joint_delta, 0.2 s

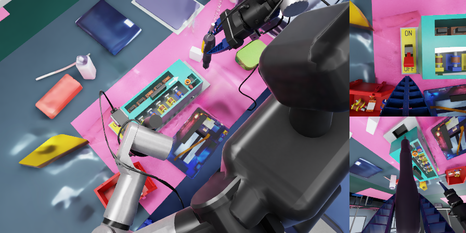R joints -51 -101 56 -135 -85 29 89, 355 -165 300, 38 49 -78, -81 59 -3, 41. L joints -30 58 -46 -125 35 82 30, 353 200 130, 37 -2 -93, -5 -100 0, 0. Camera 62 298 1150, 23 -24 -94, -73 -69 0

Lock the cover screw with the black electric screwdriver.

R563480527567286442190459
